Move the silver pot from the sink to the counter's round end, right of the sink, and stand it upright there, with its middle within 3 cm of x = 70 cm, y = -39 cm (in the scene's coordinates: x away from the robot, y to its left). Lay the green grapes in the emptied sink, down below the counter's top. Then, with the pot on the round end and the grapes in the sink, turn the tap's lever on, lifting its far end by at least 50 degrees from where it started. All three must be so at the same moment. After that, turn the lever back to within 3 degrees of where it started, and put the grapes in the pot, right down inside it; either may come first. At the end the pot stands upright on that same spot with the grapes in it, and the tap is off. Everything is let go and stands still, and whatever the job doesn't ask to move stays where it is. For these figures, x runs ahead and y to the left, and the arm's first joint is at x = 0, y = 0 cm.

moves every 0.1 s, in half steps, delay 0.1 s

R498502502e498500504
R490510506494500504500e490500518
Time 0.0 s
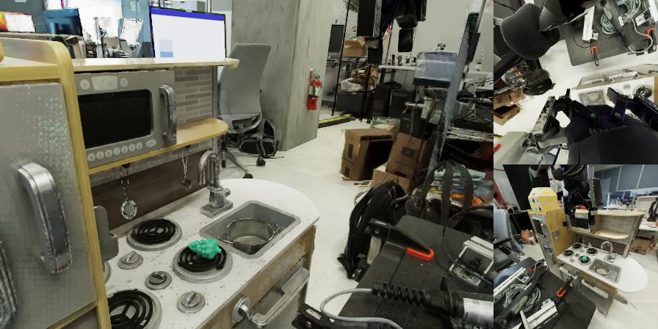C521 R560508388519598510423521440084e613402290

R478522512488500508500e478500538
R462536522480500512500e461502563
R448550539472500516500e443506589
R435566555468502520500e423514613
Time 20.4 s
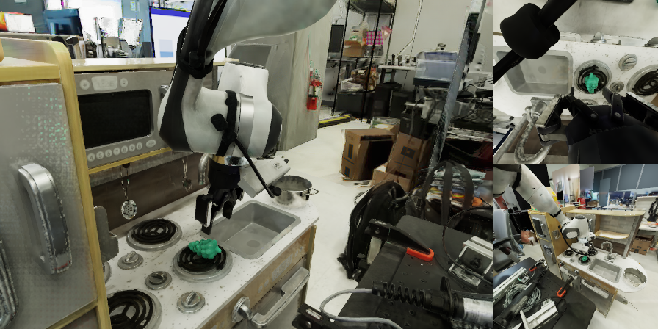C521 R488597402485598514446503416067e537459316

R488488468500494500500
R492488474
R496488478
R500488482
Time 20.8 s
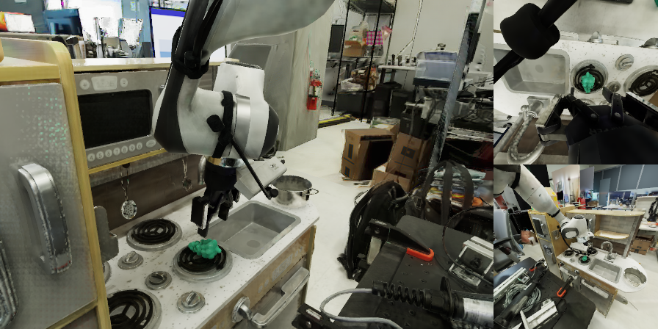C521 R486597400484598513448503415067e536459314

R502488484
R502486484
R500486486
R500488490
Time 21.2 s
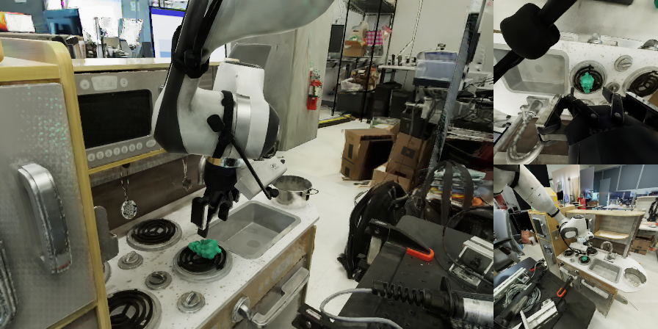C521 R486596399485598513449504414067e536458314

R500492494
hold
hold
R500504502
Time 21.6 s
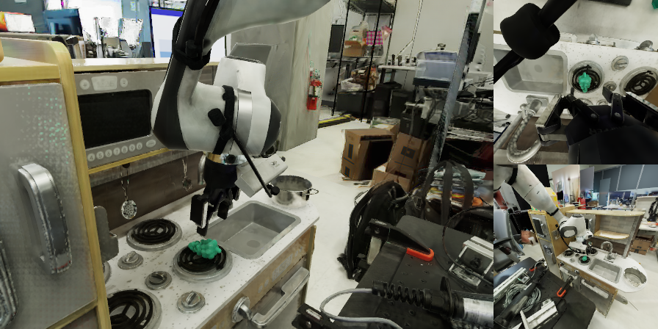C521 R486594398484598513449503414067e537456314

R500504502
R498504504
R498504504
R498504504
R498504504
R498504504
R498504504
R498504504
R498504504
R498504504
R498504504
R498502504
hold
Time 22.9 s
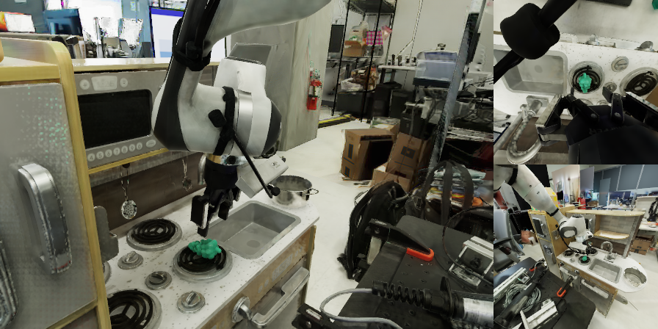C521 R486595398484598513449503414067e537456314

hold
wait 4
R496524504502498500500
R492544508502496500500
R488558508502494500500
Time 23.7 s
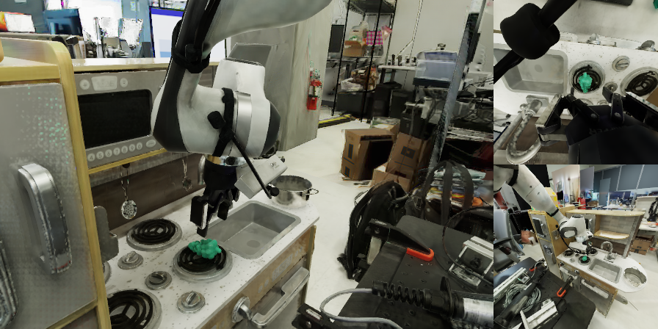C521 R486596398485598514449504414067e537458314

R488550506
R486546506
R484536506500496502500
R484532504
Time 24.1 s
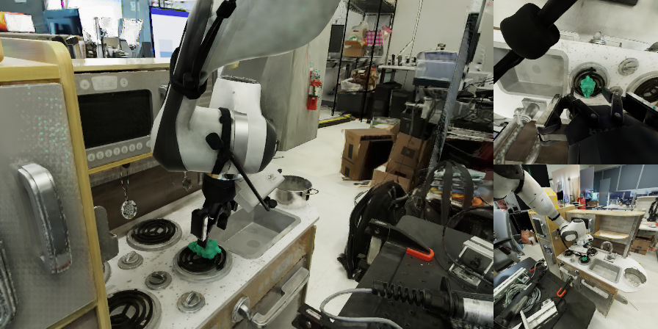C521 R486603399486598514451505413067e535464316

R484528502500496504500
R486526502
R486524502500496504500
R488522502
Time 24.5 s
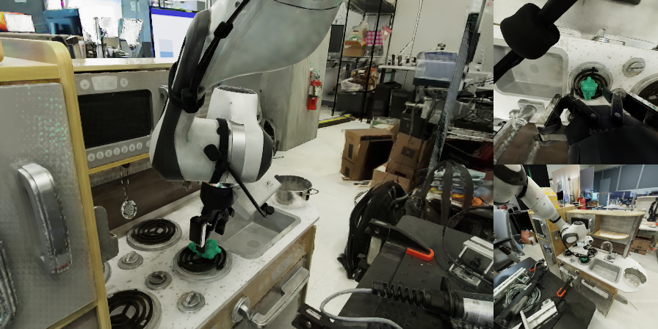C521 R485607400486598514452506412067e535468317

R488522500
R488518498498496504500
R490512498
R490506498
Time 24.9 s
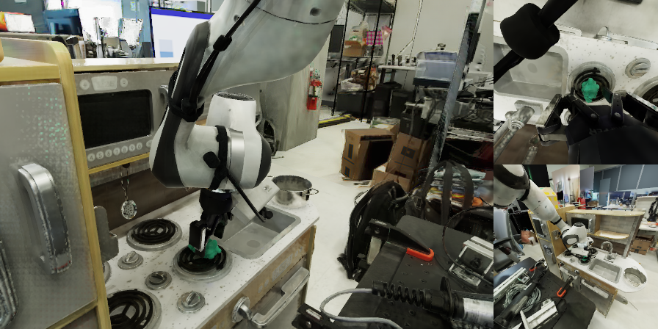C521 R484610401486598514453506412067e535470318

R492504496
R492502494
R492502494
R494502496
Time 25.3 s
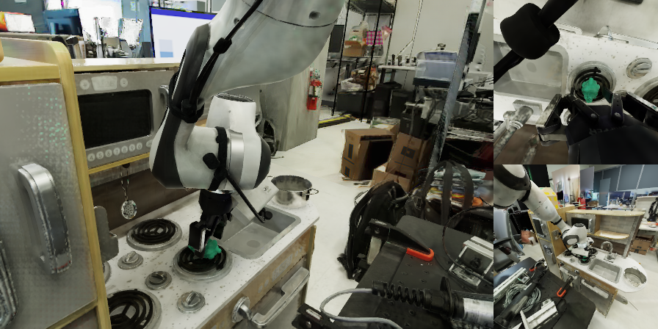C521 R484610401485598514454505411067e535471319

R496500498
hold
hold
hold
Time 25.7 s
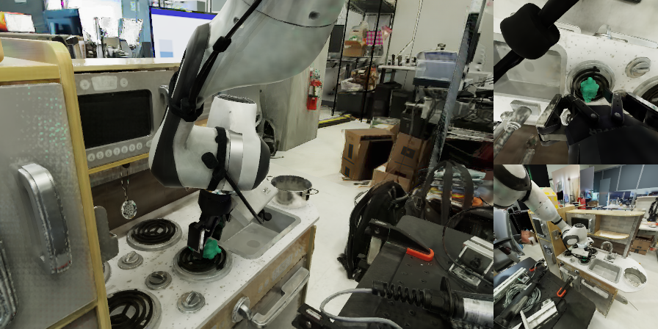C521 R483610400484598513454504411067e535471319

hold
R500498498500500500460
R500498498500500500460
R500498498500500500460
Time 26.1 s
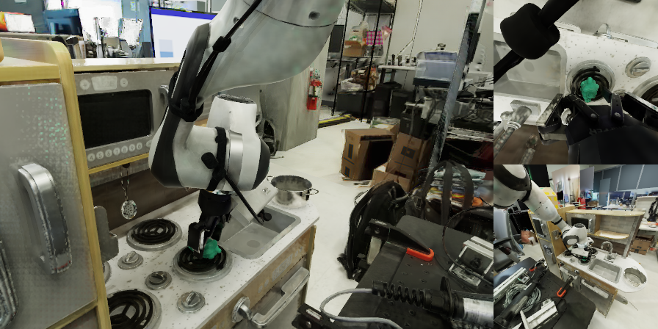C521 R483610400484598513454504411059e535471319

R500498498500500500460
R502498500500500500460
R502500498500500498463
R502500498500500498463
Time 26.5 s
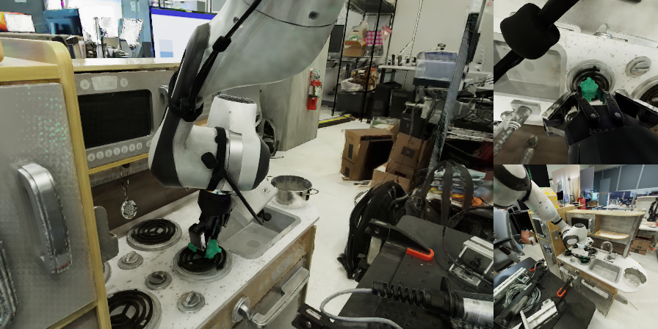C521 R483610400483598513454504411037e535471319

R502500498500500498463
hold
hold
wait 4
R508464508
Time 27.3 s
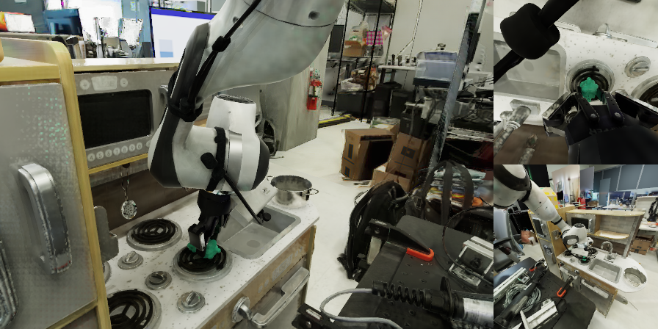C521 R482610400483598513454504411037e535470319

R514428516500502498490
R530428538498508500490
R545440549496514500490
R555462557494518500490
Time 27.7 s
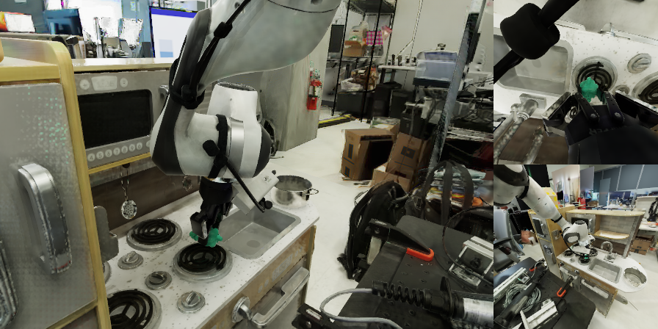C521 R484604405484597516454507412037e535468319

R561482563494518500490
R561496569496518500490
R555500569496518500490
R549504571496518502490
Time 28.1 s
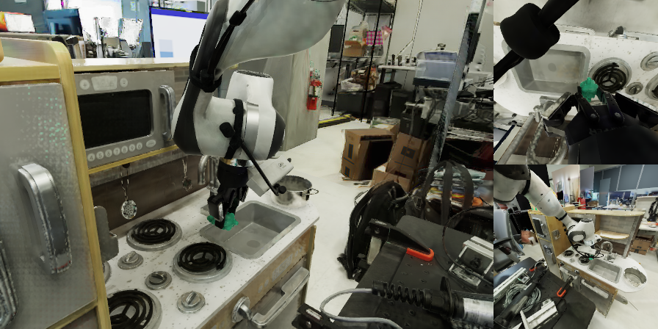C521 R493601415486598516447507415037e538466323

R545508577496518502490
R541512579498516502490
R539532578498516500490
R535552574498516500490
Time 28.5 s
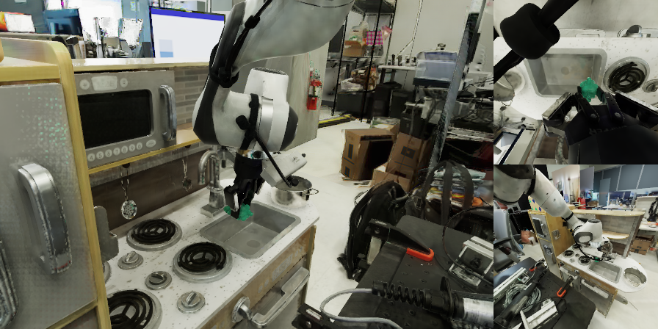C521 R502600425487598517440506420037e540467329

R529564568498514500490
R517582552498510500490
R506594538500506500490
R496598526
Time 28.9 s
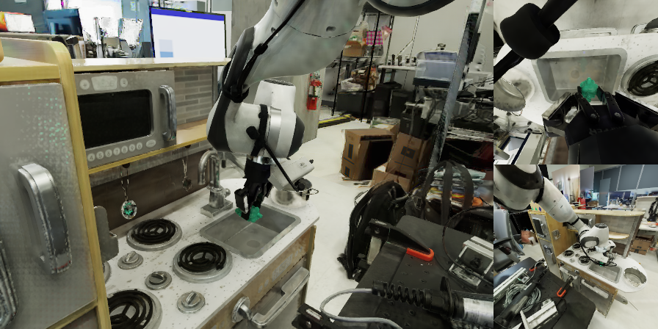C521 R508608433488598517436506423037e542475335

R488578518
R484568516
R484556518500504506490
R484550518502504506490
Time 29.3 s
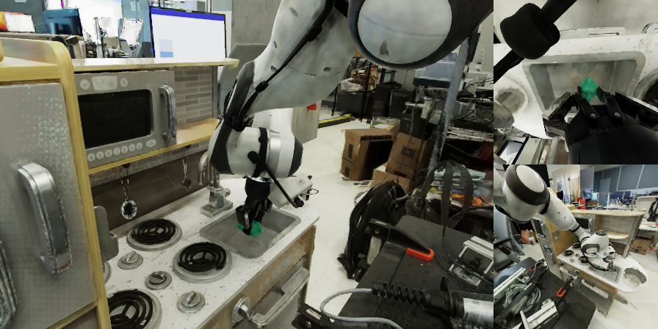C521 R509619434490598516436506423037e543485337

R488546518502504506490
R488540516502504506490
R488536514502504506490
R488532514502504506490
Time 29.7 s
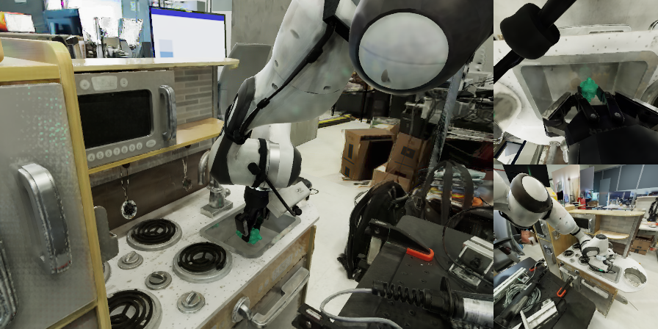C521 R508624434490598516437506423037e544490338

R490530514502504506490
R490528514502506506490
R492526514502506506490
R492520514502506506490
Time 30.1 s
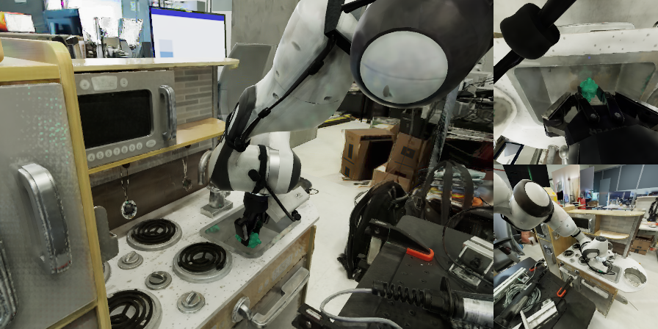C521 R508627434489598516437506423037e545493339

R492516512502504506490
R490512512502504504490
R490510512502504504490
R492508510502504504490
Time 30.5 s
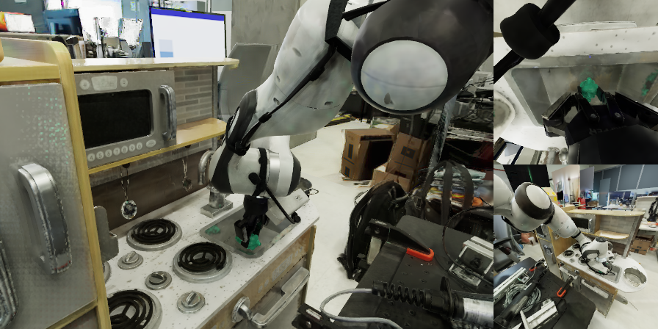C521 R508629435489598516436506423037e546495339

R494508510500504504490
R496508508
R498506508
R498504504
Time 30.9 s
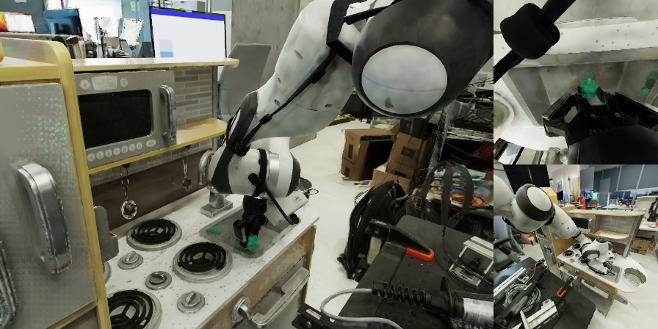C521 R507629436488598516435505424037e546496340

hold
hold
hold
hold
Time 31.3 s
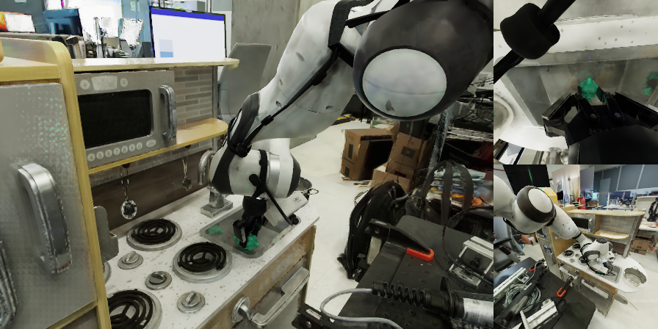C521 R507630436487598516435504424037e547496341

hold
hold
R502498498500500500519
R502498500500500500519
R502498498500500500519
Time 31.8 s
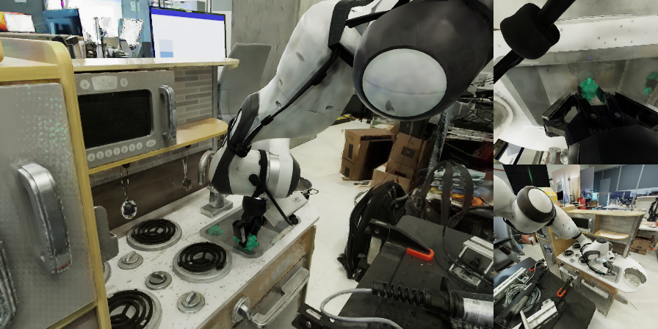C521 R507630436487598516435504424041e547496341

R502498498500500500512
hold
hold
hold
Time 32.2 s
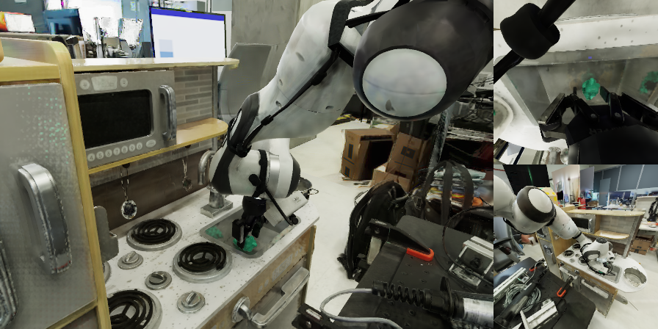C521 R507630436487598517435505424056e547496341

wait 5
R496456500506496510500
R492414502510490518500
R490372502514484528500
R490342502514482534500
R486340526515478540500
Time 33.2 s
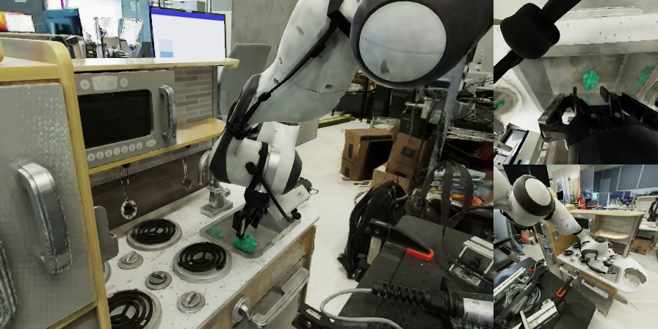C521 R505621438479595524437506422056e547487342

R483346546517476542500
R483386570514478538500
R485426582514482532500
R483464578512484526500
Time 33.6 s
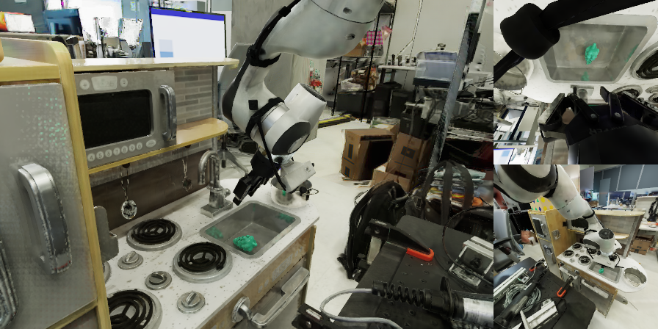C521 R502600446458586529444501417056e555471349

R479488566510486520500
R475500560510488518500
R475506558510492514500
R477510556508492514500
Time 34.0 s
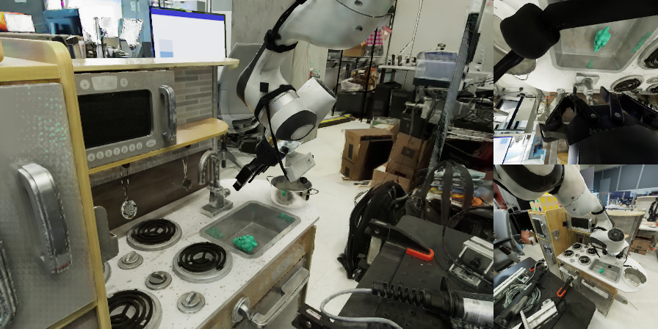C521 R500595454449581530449500414056e560470354

R481510552508494512500
R485510550508494512500
R487510546506494512500
R487508542506494510500
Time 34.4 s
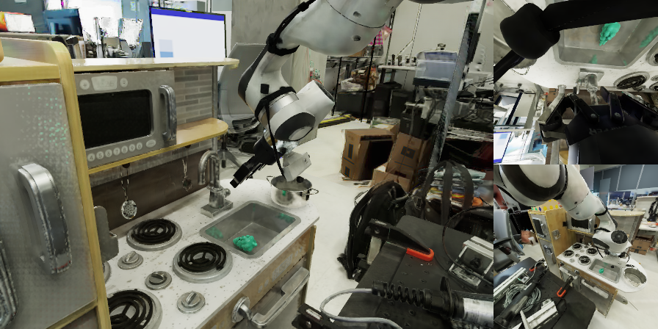C521 R498595458446578531451500413056e561475356

R489508540506494510500
R489506540506494510500
R490508534506496508500
R492508528504496508500
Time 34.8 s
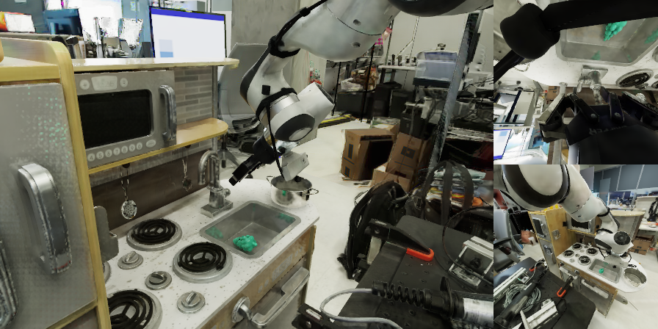C521 R497594462444577531451500413056e562477357

R494508522504496506500
R496508518504496506500
R496508518504496506500
R496508516504496506500
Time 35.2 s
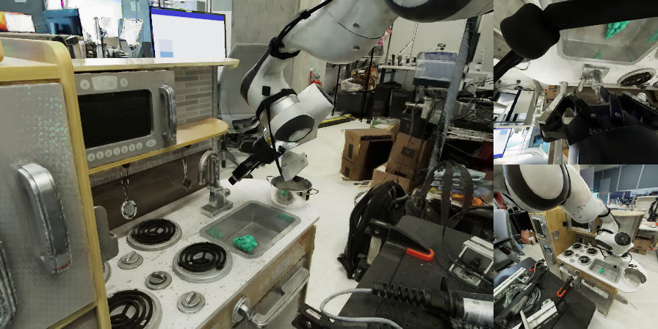C521 R497595463443576531452500412056e562479357

R498506516
R498504512
R496502508
R496498502
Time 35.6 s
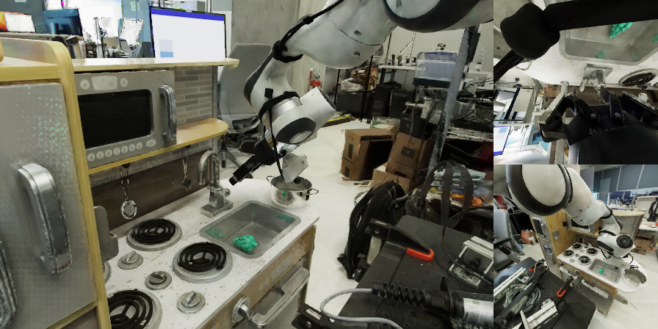C521 R497596465441574532453500412056e564481358

R496498498
R498498496
hold
hold
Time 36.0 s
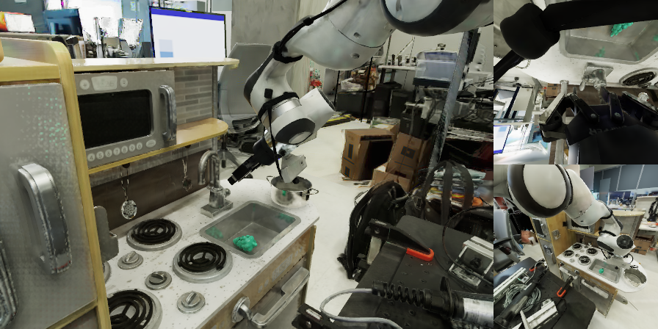C521 R496596465440574532453500412056e564482358

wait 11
R502496500
R502496500
R502496500
hold
hold
hold
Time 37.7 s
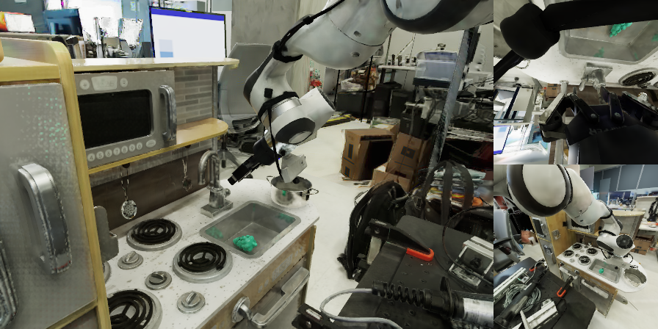C521 R496595465441574532453500412056e564482358

hold
hold
hold
R496502504500500500460
R490504508500500500460
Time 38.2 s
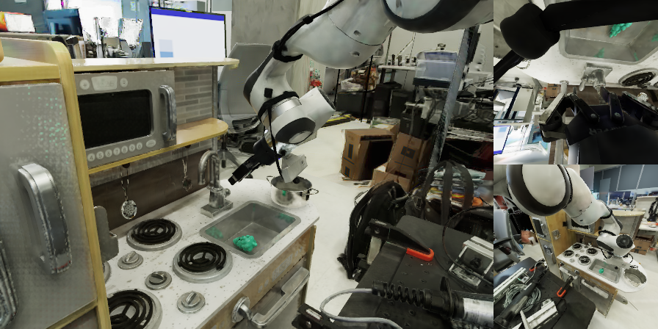C521 R496595464441574532453500412055e563481358

R484506510500500500461
R480510512498500500471
R476512516498502500480
R476516518498502500490
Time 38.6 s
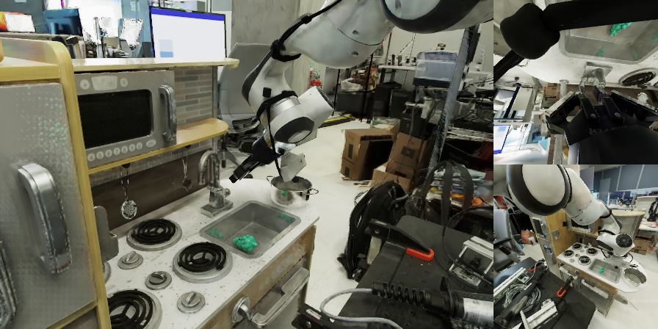C521 R495595465441574532453501411019e563482357

R474522518
R474524518
R474526518
R474524518
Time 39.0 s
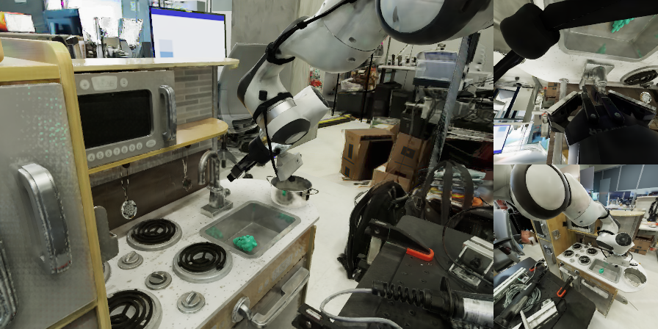C521 R493595466442574532453501412013e562485357

R474524518
R472522518
R476522516
R476524514
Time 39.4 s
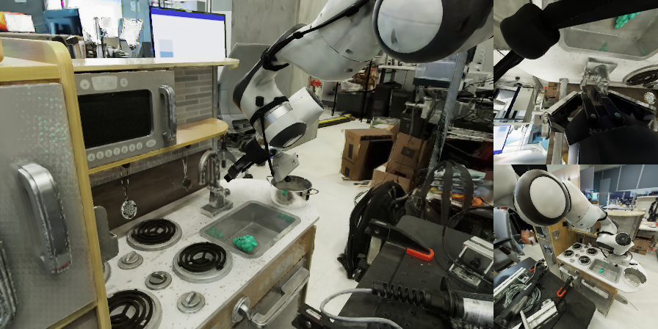C521 R491596468442574533453502412013e562489356

R476526512
R476528512
R478526510
R480526508
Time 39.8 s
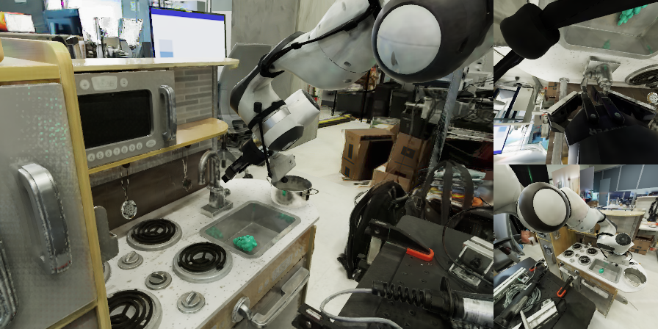C521 R489598469442574533452502412013e562494356

R482526508
R486522506
R488518504
R490516500
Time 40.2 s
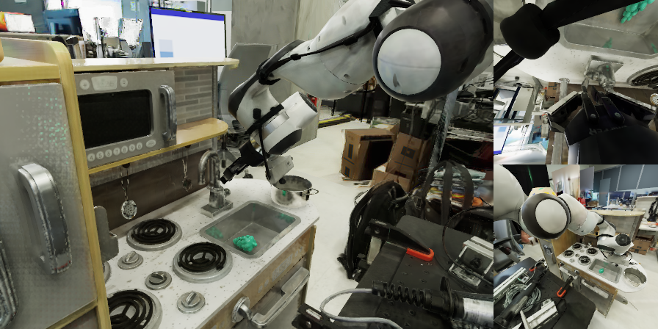C521 R488599470442574533452502412013e563498355

R490514500
R492514500
R492514500
R494510502
